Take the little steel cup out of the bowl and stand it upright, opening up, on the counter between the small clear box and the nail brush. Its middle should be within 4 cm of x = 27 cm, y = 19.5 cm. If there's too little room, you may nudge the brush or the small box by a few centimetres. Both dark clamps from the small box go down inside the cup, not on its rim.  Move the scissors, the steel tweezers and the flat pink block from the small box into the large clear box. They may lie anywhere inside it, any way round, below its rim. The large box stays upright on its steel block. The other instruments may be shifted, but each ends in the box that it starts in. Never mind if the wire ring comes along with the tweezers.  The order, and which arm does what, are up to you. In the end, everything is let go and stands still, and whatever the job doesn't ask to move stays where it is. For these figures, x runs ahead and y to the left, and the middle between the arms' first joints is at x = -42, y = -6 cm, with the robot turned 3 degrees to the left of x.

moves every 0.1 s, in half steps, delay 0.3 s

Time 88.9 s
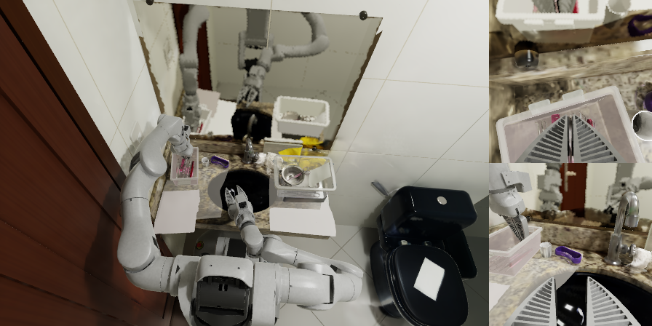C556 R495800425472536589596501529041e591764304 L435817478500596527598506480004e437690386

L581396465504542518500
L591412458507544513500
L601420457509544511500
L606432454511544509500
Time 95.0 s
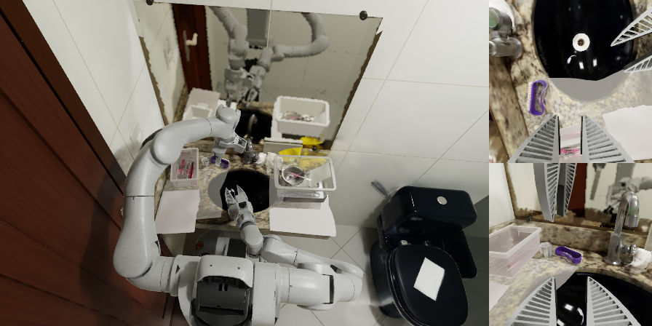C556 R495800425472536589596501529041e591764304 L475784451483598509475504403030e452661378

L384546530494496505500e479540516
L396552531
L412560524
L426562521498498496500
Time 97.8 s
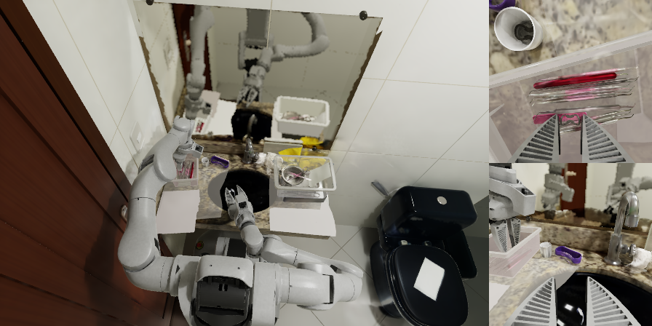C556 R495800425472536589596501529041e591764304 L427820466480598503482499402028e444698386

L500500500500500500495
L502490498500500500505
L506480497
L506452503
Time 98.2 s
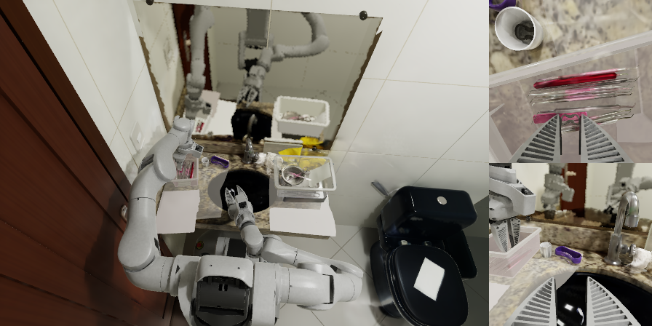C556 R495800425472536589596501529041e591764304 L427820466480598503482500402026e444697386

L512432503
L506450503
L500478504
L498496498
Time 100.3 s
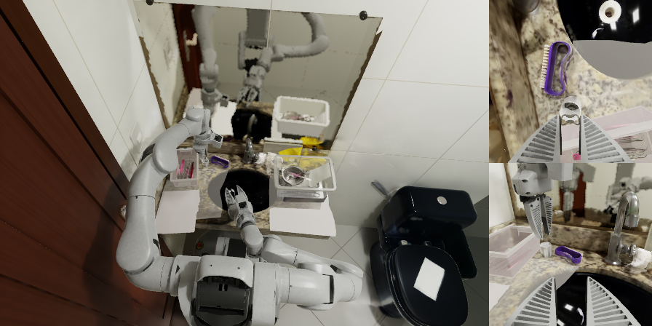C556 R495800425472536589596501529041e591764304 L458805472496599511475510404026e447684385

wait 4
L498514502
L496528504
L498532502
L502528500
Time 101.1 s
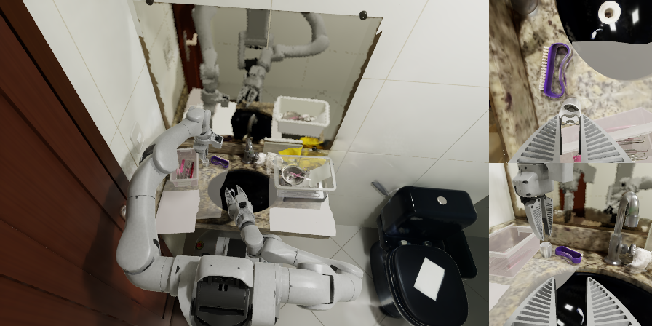C556 R495800425472536589596501529041e591764304 L459806472496599511475510404026e448685385

L502516500500502500514
L502506500500502500508
hold
hold
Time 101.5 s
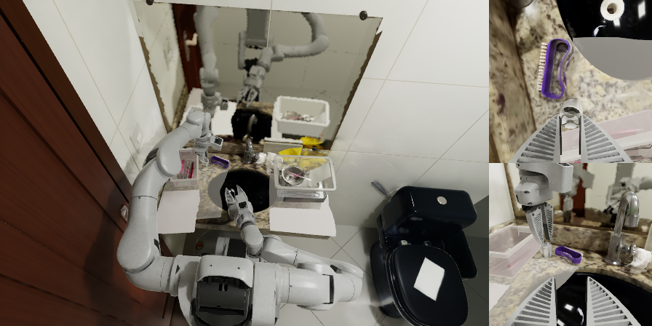C556 R495800425472536589596501529041e591764304 L458811472496599511475510404028e449690385

hold
hold
hold
hold
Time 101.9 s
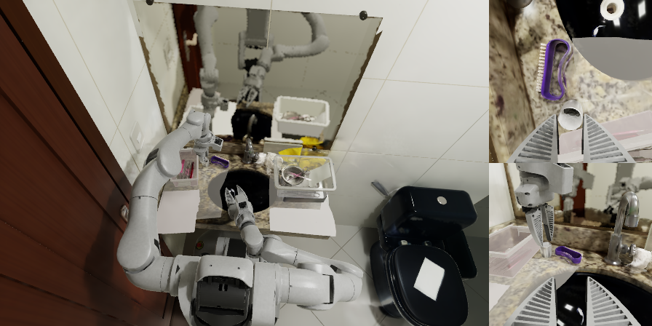C556 R495800425472536589596501529041e591764304 L458811473497599512474510404034e450689385

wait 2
L506452495499512510500
L509404489498524520500
L505380493498538526500
L492382497501546530500
L474422496502550528500
L459454496502552526500
L441498493502554520473
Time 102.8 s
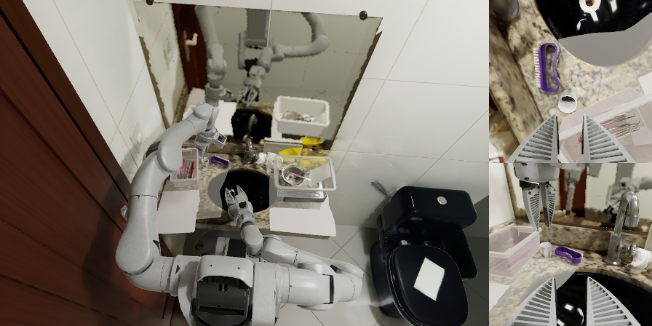C556 R495800425472536589596501529041e591764304 L458795470484598512455503411034e451679383

L435526492499554516473
L427556486499554514491e461478495
L425572487499556512507
L432576484497548510500
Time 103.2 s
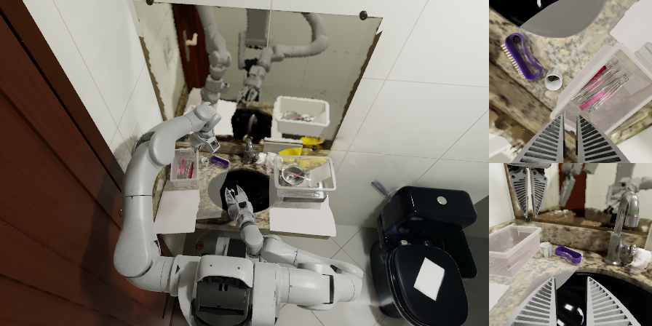C556 R495800425472536589596501529041e591764304 L448790470473594522425494434008e448668381

L440576483497540508500
L457572488498530504500e453530510
L469568487498520502500e451536510
L481544490498506500500
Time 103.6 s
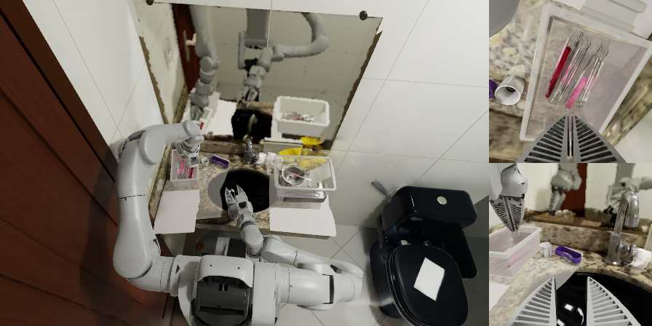C556 R495800425472536589596501529041e591764304 L433803469474591532407486466004e441667381

L493518493
hold
hold
hold
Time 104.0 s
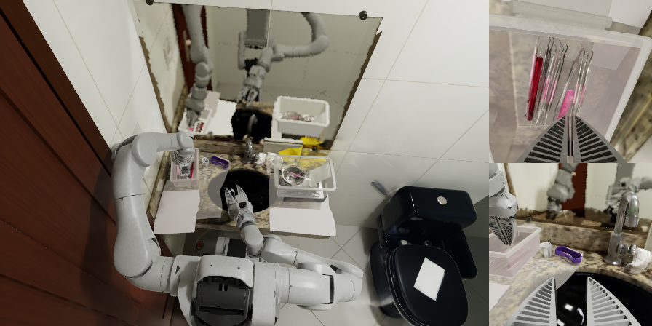C556 R495800425472536589596501529041e591764304 L428814467476591534404483478004e435672383

L499516508489506489500
L497532516476512480500
L491532509479508486500
L494530497488502495500
L499526494e490530505
L502522496e484518501
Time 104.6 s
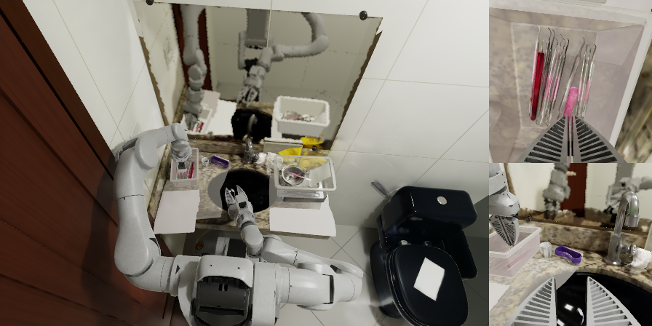C556 R495800425472536589596501529041e591764304 L428816470485595527402489484004e435678384

L489516493
L493508495
L498500498500500500508
L500500500500500500508
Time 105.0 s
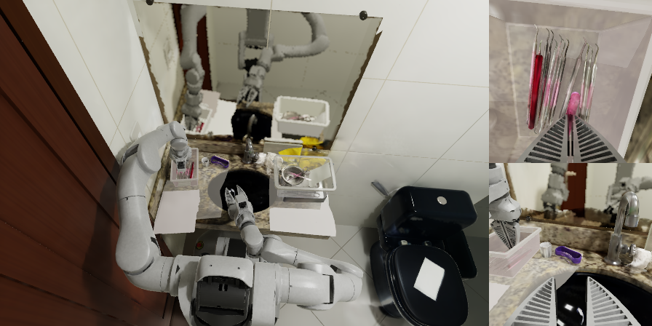C556 R495800425472536589596501529041e591764304 L428820470487596524402490485004e435685386

L502498502500500500511
L502498502500500500508
L502500500500500500505
hold
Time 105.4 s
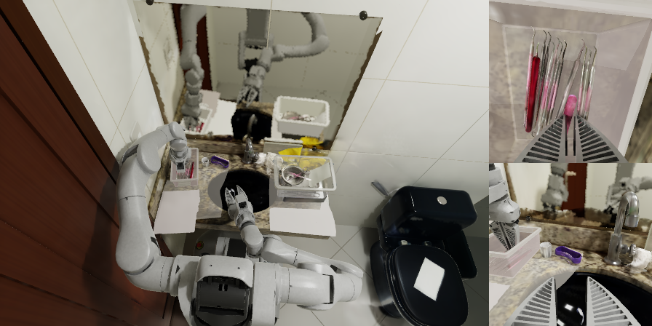C556 R495800425472536589596501529041e591764304 L428821470487596524402490484012e435686386

L503502506500500498500
L503502516502502496500
L502504518
L500504518500502496500
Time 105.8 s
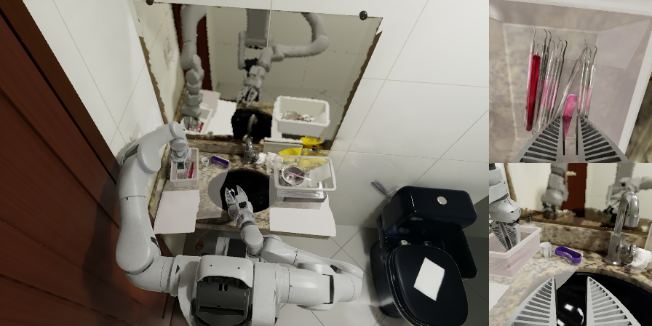C556 R495800425472536589596501529041e591764304 L428821470487596524402490484017e435686386

L501508514
L501514506500500496500
L502510500
L502506498
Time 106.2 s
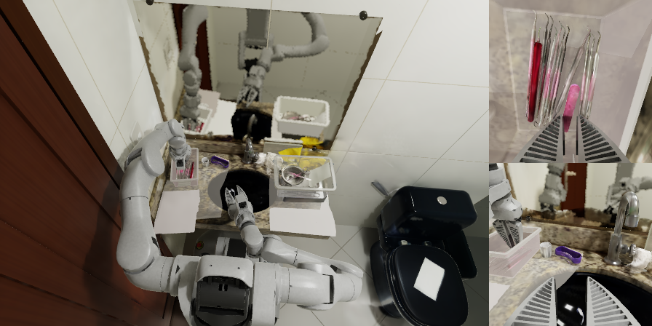C556 R495800425472536589596501529041e591764304 L428821474490596524401493485017e437691386

L500506496
L500506496
L501506494
L501506494
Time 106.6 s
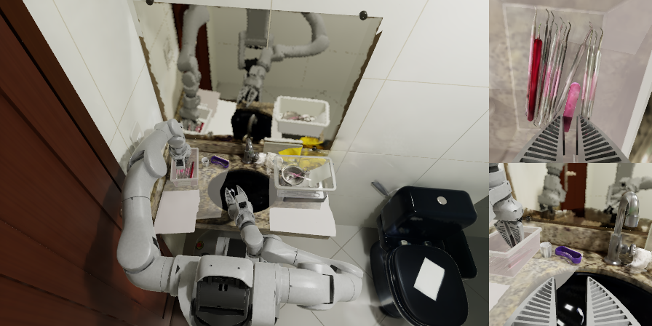C556 R495800425472536589596501529041e591764304 L428822475491596525401495485017e438693386

L501504494
L501504494
L499506494
L500506496
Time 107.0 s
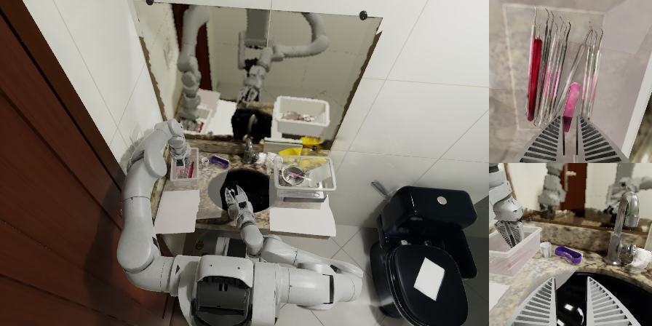C556 R495800425472536589596501529041e591764304 L428822475491596525401495485017e438693386

L500506496
L499506494
L499506494
L501504494
L500500496
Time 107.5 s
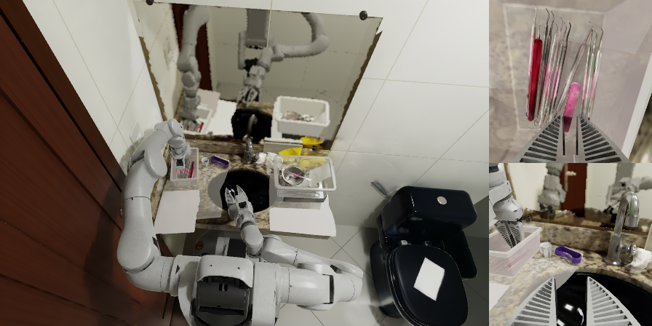C556 R495800425472536589596501529041e591764304 L428822475491596525401495485017e438694386

L500496498
L504496500498512498500
L510498503500520496500
L504500500500514498500
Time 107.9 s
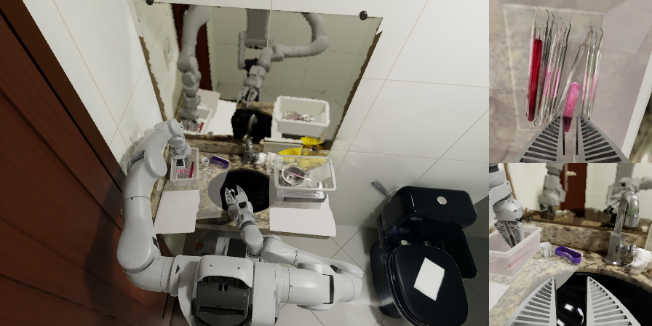C556 R495800425472536589596501529041e591764304 L428821475491596525401495485017e438693386

hold
L496500502
L496504502
L498508498
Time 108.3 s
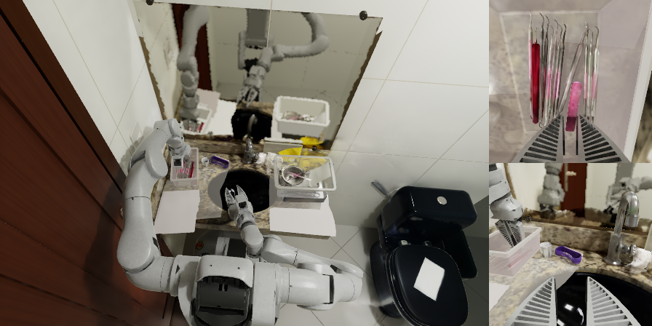C556 R495800425472536589596501529041e591764304 L430821475495597525400496494017e439694386

L500508498
L498506500
hold
hold
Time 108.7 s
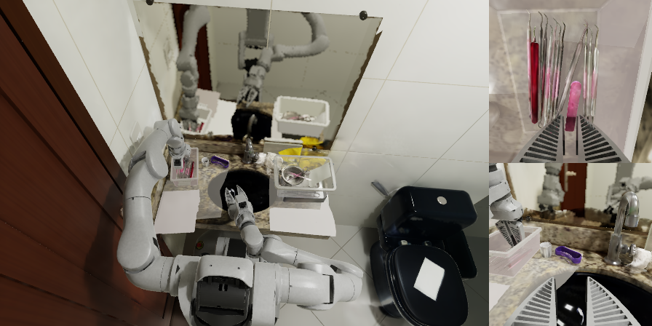C556 R495800425472536589596501529041e591764304 L429822475495597525400496494017e439695386

L498502496
L498502496
hold
hold
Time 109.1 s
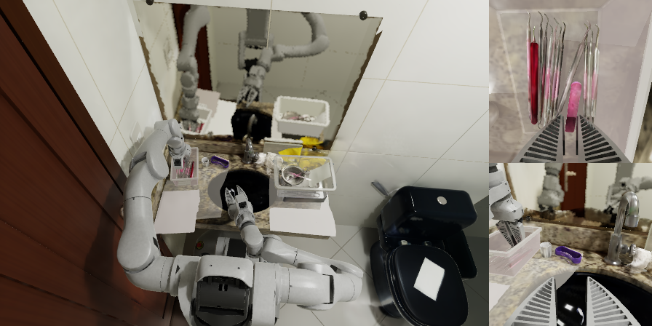C556 R495800425472536589596501529041e591764304 L429822476495597525400496494017e439695386

hold
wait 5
L498502498500500500492
L498502498500500500492
hold
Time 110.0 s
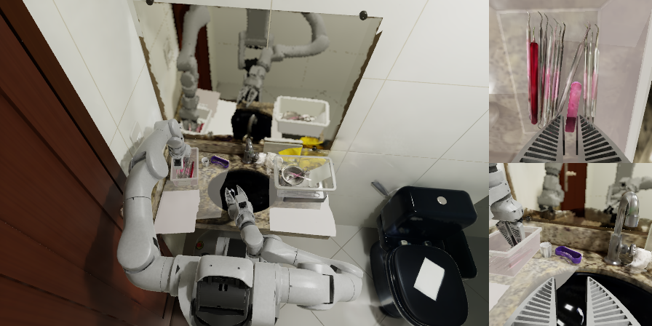C556 R495800425472536589596501529041e591764304 L430822476495597525400496494017e439695386

L496502498
L496502498
L496502498
L496492498
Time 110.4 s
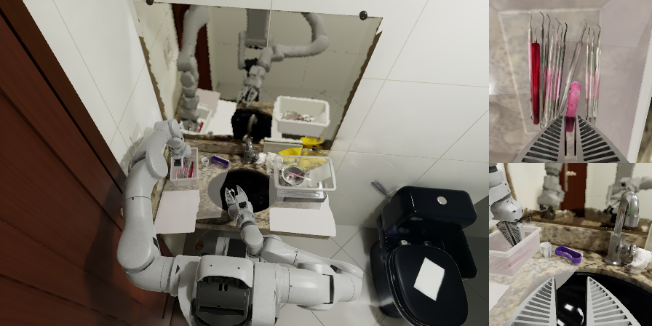C556 R495800425472536589596501529041e591764304 L430822476495597525400497494012e439694386

L498482498
L498452502
L501430506
L501448506
L500476504
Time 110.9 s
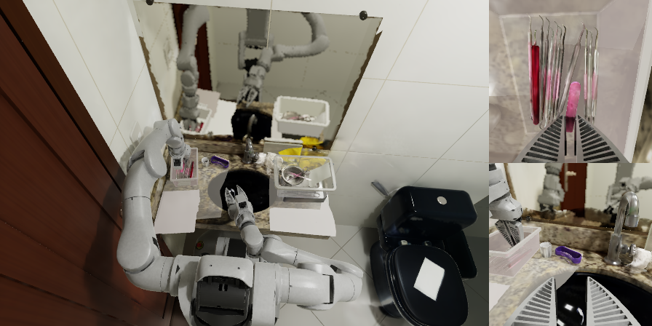C556 R495800425472536589596501529041e591764304 L430820475495597525400496495012e438692386

L500494500
hold
hold
hold
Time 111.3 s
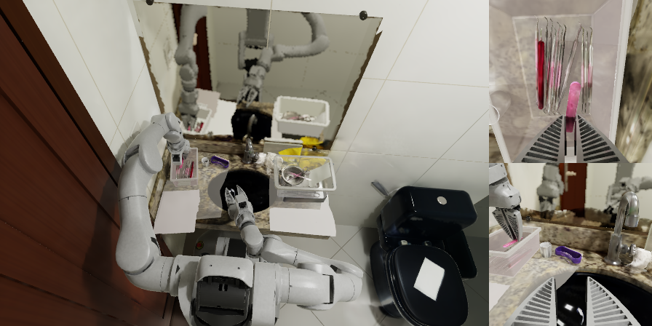C556 R495800425472536589596501529041e591764304 L430813475495597525400496495012e436685386

L531462483499500508500
L559426467499500514500
L593410464503504512500
L603416463503508510500
L611430458501512508500
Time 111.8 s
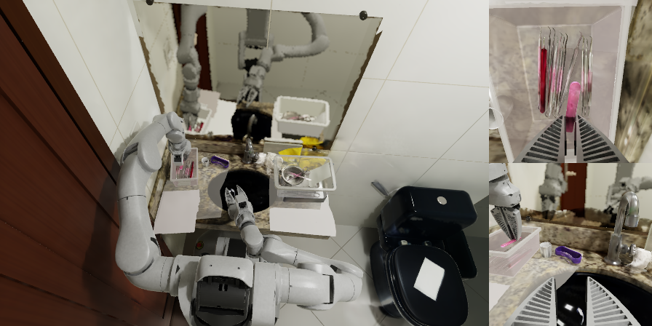C556 R495800425472536589596501529041e591764304 L432809472491597523401492494012e437681385

L613438458501512508500
L613444456499514506500
L615448456499516506500
L615452456497518506500
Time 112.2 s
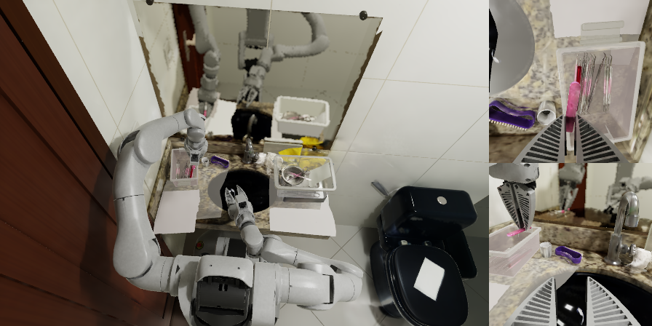C556 R495800425472536589596501529041e591764304 L452795462485596524401485499012e441664380

L617456456495522507500
L617460458495526507500
L621464457493528507500
L623466457492530505500e565522488
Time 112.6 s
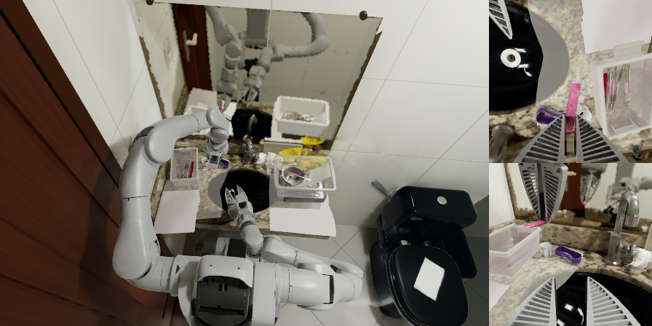C556 R495800425472536589596501529041e591764304 L475785453484596523402481510012e451658376

L623472459492534505500e567534488
L619478463492538501500
L623482465494540497500
L628482469499542490500
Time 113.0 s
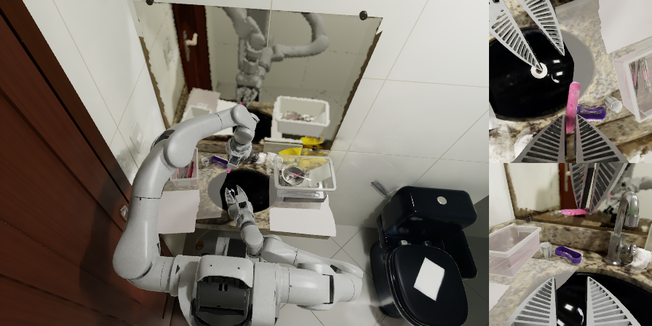C556 R495800425472536589596501529041e591764304 L499777444485597521407479530012e464659373

L630484470503544484500
L630486474506544477500e488488501
L631488478508542473500e467486515
L627508489505532471500
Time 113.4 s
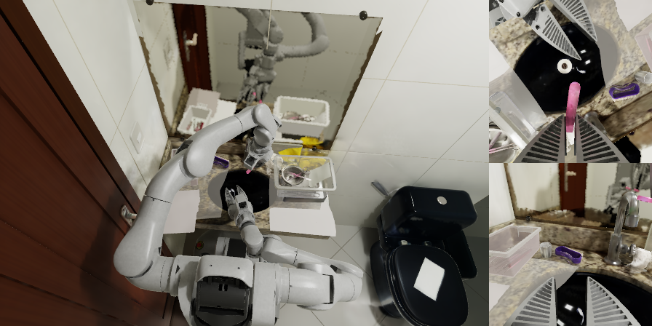C556 R495800425472536589596501529041e591764304 L524772438495597523419483556012e475665369

L628520493504526472500
L622544497502520478500
L614562500500512482500
L584574501499506488500
